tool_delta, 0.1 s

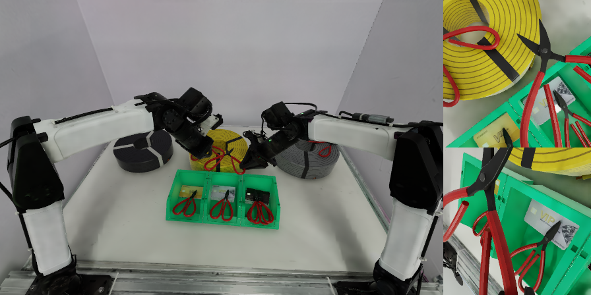R 77 494 486, -69 72 1, 71 68 20, 9. L -49 451 505, 32 85 41, 74 4 -67, 27. Camera 662, 1 65 76, 100 -1 0

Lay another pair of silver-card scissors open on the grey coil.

R513515488499505506491 L476510486501500482489
